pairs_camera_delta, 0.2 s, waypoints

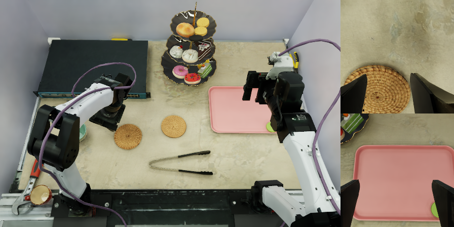R 297 -88 861, -1 -59 81, 100 0 1, 87. L -221 34 1001, -39 34 86, 26 -85 45, 51. Camera 954, 1 -47 -88

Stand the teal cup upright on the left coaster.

R: position x=+0 y=-1 z=-1 rotation rx=+0.0 ry=-0.4 rz=-0.2 grip=+1 | L: position x=-2 y=-2 z=-15 rotation rx=-0.1 ry=-0.6 rz=+0.1 grip=-1
